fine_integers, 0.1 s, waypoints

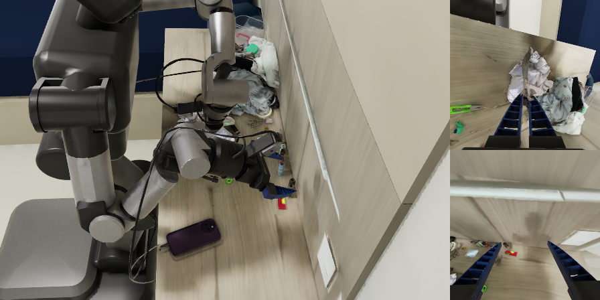R 444 -216 261, 83 13 -54, 15 -99 -1, 102. L 257 124 118, -18 47 -87, -7 87 48, 10. Camera 255 -863 1149, 4 64 -77, 100 -6 0
44419,-21628,26055,-26815,-2017,-14623,10220,25693,12417,11790,1699,-28868,-7364,1011

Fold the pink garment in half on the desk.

44419,-21628,26055,-26815,-2017,-14623,10220,25647,11619,10190,1717,-28789,-7633,0
